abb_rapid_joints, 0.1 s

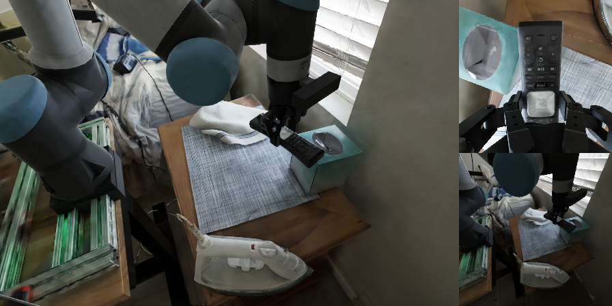R joints -213 -73 123 -140 -90 43, 472 -148 185, 0 0 -100, -97 -23 0, 45. Camera 248 -468 559, 18 65 -74, 91 -39 -13
MoveAbsJ [-213.1,-73.4,123.1,-140.0,-90.0,43.3], vmax, fine, tool0;
g_MoveTo 45.4;

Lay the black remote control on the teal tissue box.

MoveAbsJ [-212.5,-70.9,120.0,-139.3,-90.0,48.3], vmax, fine, tool0;
g_MoveTo 5.3;
